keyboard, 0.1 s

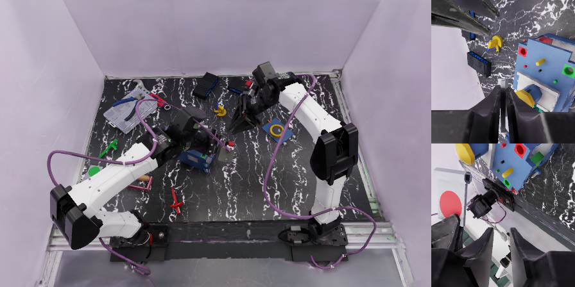R 46 746 488, -72 69 -9, 69 71 -14, 19. L -35 720 453, 56 67 49, -25 69 -67, 5. Camera 962, -1 87 50, 100 1 0

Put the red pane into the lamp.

L> a10 r2 w1 k2 q3 l2 x5
